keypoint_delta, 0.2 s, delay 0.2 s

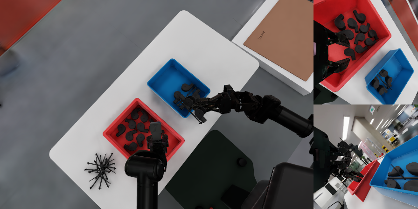R 146 871 196, -99 8 -9, 12 72 -69, 4. L -15 1039 75, -4 92 40, 99 0 10, 46. Camera 1098, -2 97 23, 100 2 0

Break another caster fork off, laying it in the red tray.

R500500500500503497499497504 L490406485504493509512497513
